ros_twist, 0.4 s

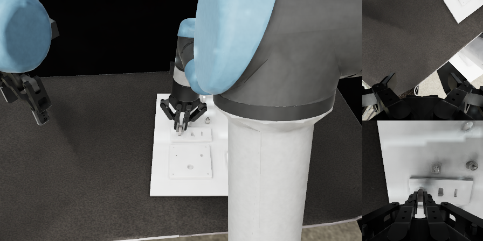R 510 -37 50, -10 13 -99, -7 -99 -12, 9. L 326 254 311, 1 2 -100, -66 -75 -2, 85. Camera -117 6 717, 69 -5 -72, -7 -100 0

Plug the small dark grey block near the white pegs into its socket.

right_twist: {linear: {x: 0.003, y: -0.002, z: -0.007}, angular: {x: 0.00, y: 0.00, z: 0.00}}
right_gripper: {position: 0.000}
left_twist: {linear: {x: 0.000, y: 0.000, z: 0.000}, angular: {x: 0.00, y: 0.00, z: 0.00}}
left_gripper: {position: 0.085}
